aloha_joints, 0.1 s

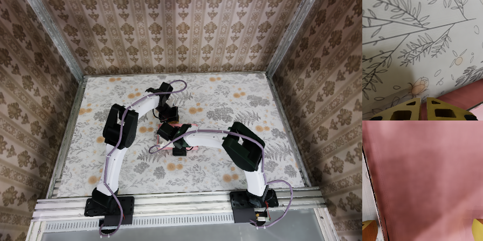R joints 56 115 74 -37 21 -34, 278 -2 28, 41 -3 -91, 91 -5 41, 75. L joints -27 133 104 -49 25 -27, 399 17 26, -5 -45 -89, -5 -89 45, 0. Camera -146 25 935, 52 -3 -86, -5 -100 1
[-0.479, 2.324, 1.811, -0.856, 0.436, -0.463, 0.00, 0.978, 2.001, 1.296, -0.642, 0.363, -0.591, 0.81]

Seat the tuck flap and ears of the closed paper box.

[-0.479, 2.324, 1.812, -0.855, 0.436, -0.463, 0.00, 0.977, 2.012, 1.309, -0.641, 0.368, -0.589, 0.82]
